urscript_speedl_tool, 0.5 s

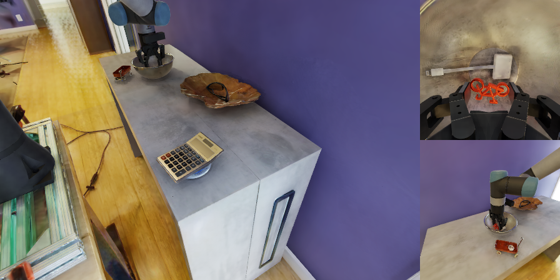R -286 399 1044, 0 100 1, -79 0 -61, 53. Camera 436, -3 64 77, 100 4 0

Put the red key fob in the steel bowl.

speedl(in_tool([-0.001, 0.000, -0.001, 0.00, 0.00, 0.00]), a=5)
rq_move(127)
